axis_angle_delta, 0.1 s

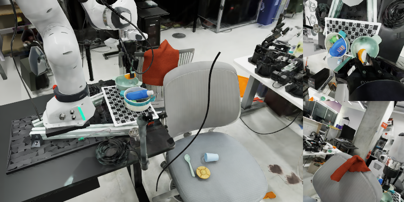R 271 108 269, -9 -25 -96, -21 95 -23, 35. Camera 46 -797 849, 27 73 -63, 94 -35 0

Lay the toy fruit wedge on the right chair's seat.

position: 0.8 0.3 6.4; rotation: 0.09 0.25 0.96 1.2; gripper: 0.0
